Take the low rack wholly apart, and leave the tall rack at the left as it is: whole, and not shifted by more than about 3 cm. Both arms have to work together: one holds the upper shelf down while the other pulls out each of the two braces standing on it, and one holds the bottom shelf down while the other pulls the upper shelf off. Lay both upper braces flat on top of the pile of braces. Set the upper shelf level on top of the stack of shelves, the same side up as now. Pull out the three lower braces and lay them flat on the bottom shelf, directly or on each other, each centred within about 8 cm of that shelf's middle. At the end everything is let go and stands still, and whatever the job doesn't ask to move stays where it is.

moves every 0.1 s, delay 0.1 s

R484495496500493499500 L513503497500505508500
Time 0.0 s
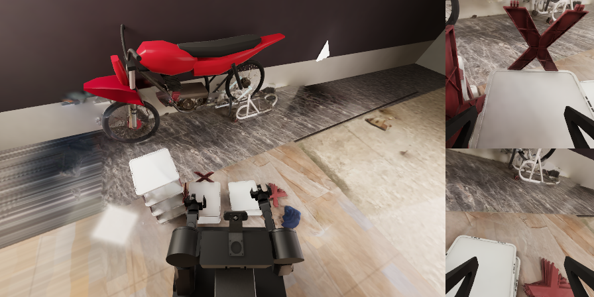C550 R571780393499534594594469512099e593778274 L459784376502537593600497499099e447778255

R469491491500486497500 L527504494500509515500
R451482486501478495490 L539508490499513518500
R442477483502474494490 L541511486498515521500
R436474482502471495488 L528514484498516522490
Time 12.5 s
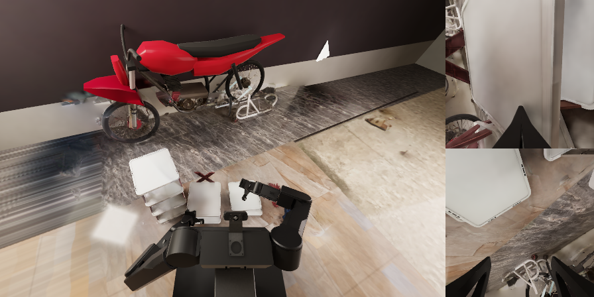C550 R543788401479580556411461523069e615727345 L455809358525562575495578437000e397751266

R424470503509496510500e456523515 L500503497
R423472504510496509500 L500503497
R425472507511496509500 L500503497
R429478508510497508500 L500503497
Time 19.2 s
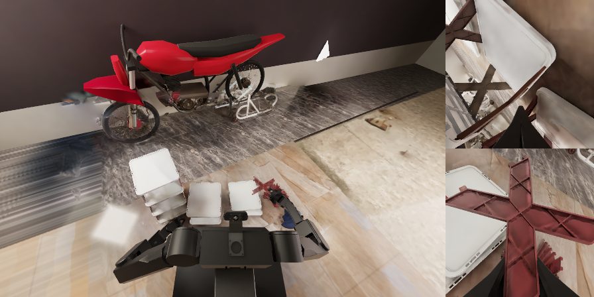C550 R601811395469562572572465560032e633749293 L436830349552562559434573481000e389743274

R562555493482523512490 L513527517507511506500
R557549497484522512490 L517528516506512507500
R542544497488516509490 L518516523505511507500
R532541496491512505490 L517507527504509507500
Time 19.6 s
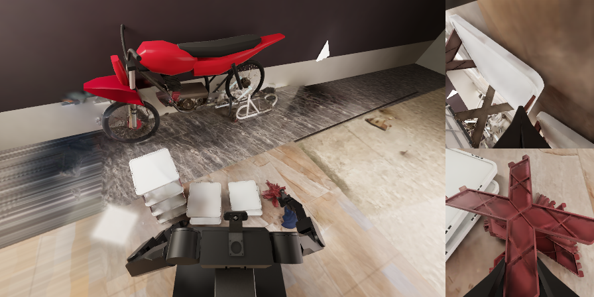C550 R620827393475571565588490545032e631750298 L441842349556563554427568496000e395751280

R513537494494506502490 L519498532505510507500
R503536493495502500490 L521496535505510507500
R497524493496500500490 L512490532505505503500
R499513495497501500490 L504487525505501499500
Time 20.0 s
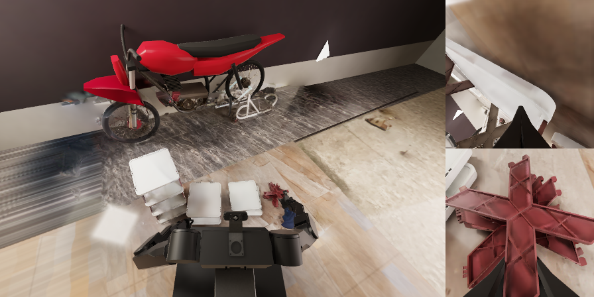C550 R629840393478574564593496536032e627751308 L449848353555570546419558508000e400755287

R500505497 L498489517503500499500
R500504497 L497490516503500500500
R500504497 L498489517504500500500
R500504497 L499488518504500499500
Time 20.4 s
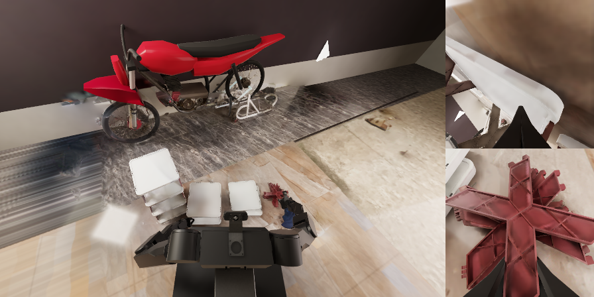C550 R628841393478574563593497536032e626752309 L450848354555570546419558509000e400756288

R500504498 L500489516503500499500
R498503499 L499492512
R498502500 L499496505
R497500501 L498498502
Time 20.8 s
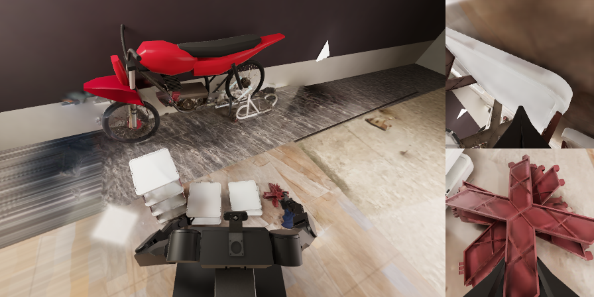C550 R629842392479575563594497535032e626751309 L450846358556568547419558511000e400756290

R497500501 L498498502
R498499501 L499498502
L500499501
L500499501
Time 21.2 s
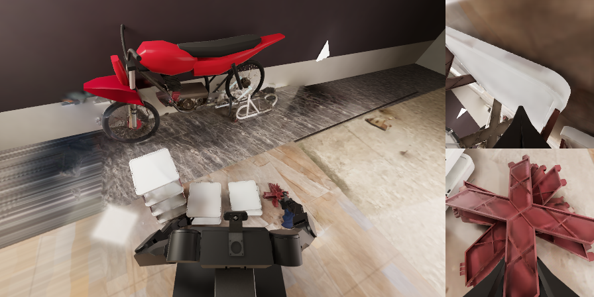C550 R629842392479575563593497535032e626752310 L449846358556568547419558510000e400755290

hold
R499499500500499500514 L500501500
R499499500500499500514 L499502499
R501486495500499499517 L500502498
R503472490500499499508 L500504497
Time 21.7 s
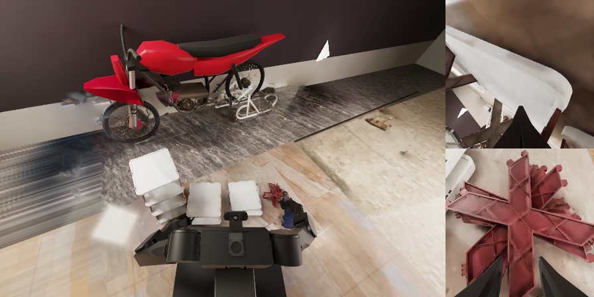C550 R628842392478576562593497536043e626751308 L450846358556568547420559511000e400755290

R498467492505495499505 L499505495
R497471498508493496500 L499507494
R472475503512486494500 L499507493
R454477504515479492500 L499508492
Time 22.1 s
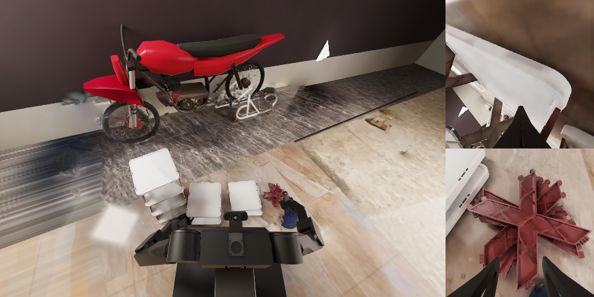C550 R625832390476573565590491543049e631751298 L449846358556567548420559511000e400755290

R439478499516473491500 L500508492
R436475499518470489500 L500509491
R432473498518469489500 L500509490
R431474496517469490500 L501509490
